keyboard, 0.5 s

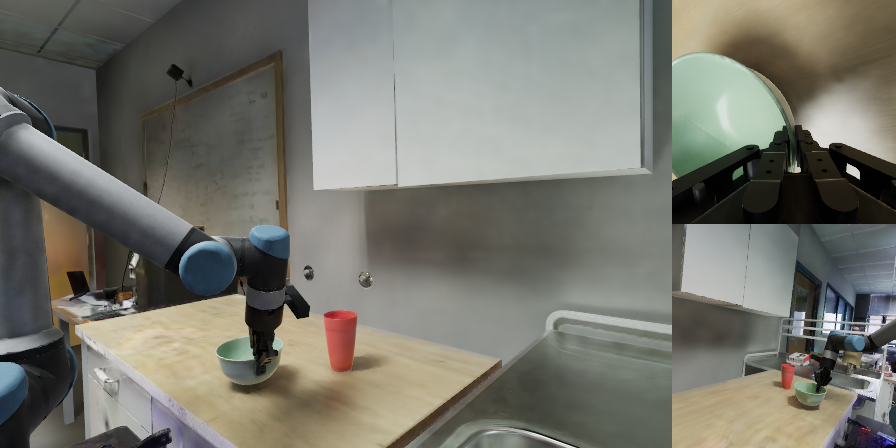R -169 322 797, -16 95 27, 46 32 -83, 5. Camera 386, 0 4 100, 100 2 0

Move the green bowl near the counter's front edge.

> f4 x5
